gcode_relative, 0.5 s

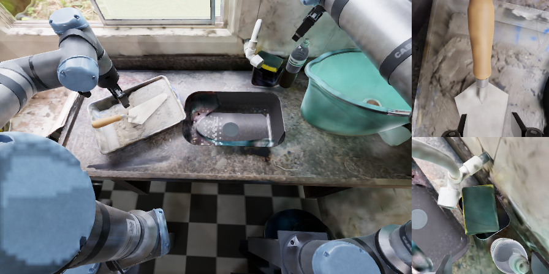R 695 -287 293, 21 19 -96, 81 -58 6, 87. L 493 344 153, 0 0 -100, 72 69 0, 52. Camera 68 -2 743, 43 4 -90, 4 -100 -3

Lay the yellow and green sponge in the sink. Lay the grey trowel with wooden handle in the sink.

T1 G91 G1 X19.7 Y37.2 Z-81.8 A1.8 B0.5 C3.5 S87.6
T2 G91 G1 X0.0 Y0.0 Z0.0 A0.0 B0.0 C0.0 S52.4
